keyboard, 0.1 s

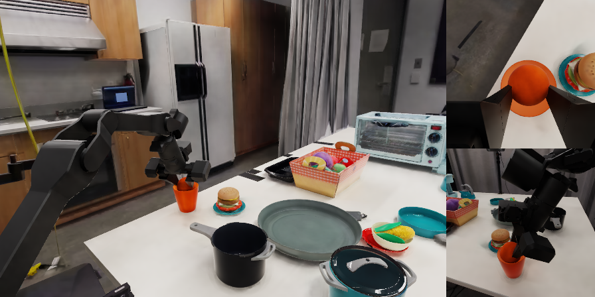R -131 314 746, 14 86 49, 96 0 -29, 40. Camera 403, -1 27 96, 100 4 0

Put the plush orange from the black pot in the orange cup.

> f1 x6
